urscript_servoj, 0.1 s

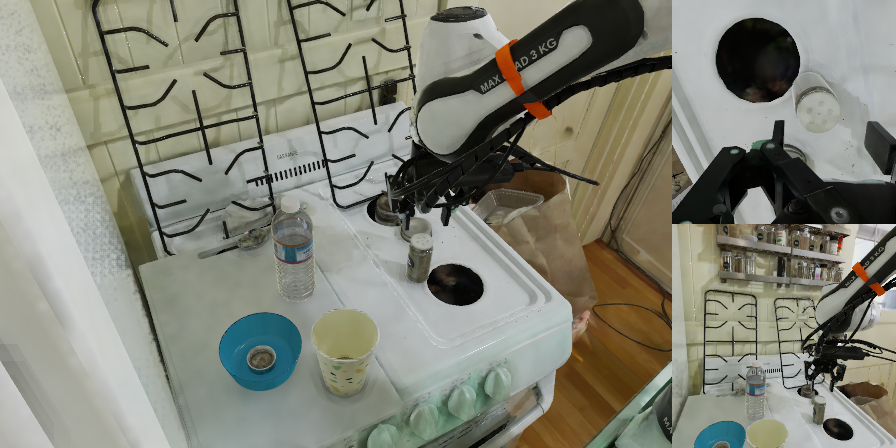R joints -18 -4 24 -143 3 139 30, 462 49 107, 0 0 -100, 46 89 0, 62. Camera 31 548 681, 60 -44 -67, -59 -81 0
servoj([-0.3202, -0.0695, 0.4269, -2.4995, 0.0610, 2.4318, 0.5203])
rq_move(72)

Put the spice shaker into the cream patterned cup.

servoj([-0.3221, -0.0202, 0.4318, -2.5145, 0.0281, 2.4898, 0.5574])
rq_move(74)
